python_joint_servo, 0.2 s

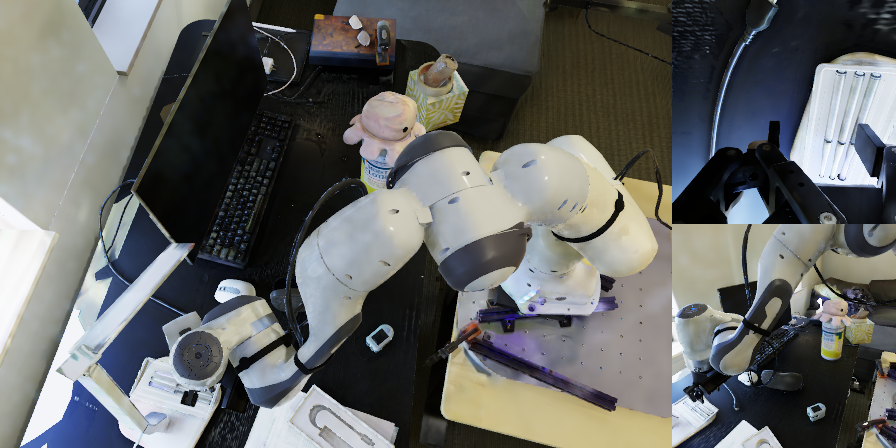R joints 34 45 -2 -93 -19 148 50, 632 374 78, 25 -5 -97, 2 100 -5, 59. Camera 304 495 1161, 12 -42 -90, -97 -24 -1
arm.servo_j([0.590, 0.782, -0.028, -1.625, -0.324, 2.581, 0.868])
arm.gripper.move(0.059)

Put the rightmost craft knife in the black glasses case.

arm.servo_j([0.555, 0.816, 0.014, -1.583, -0.290, 2.596, 0.840])
arm.gripper.move(0.060)
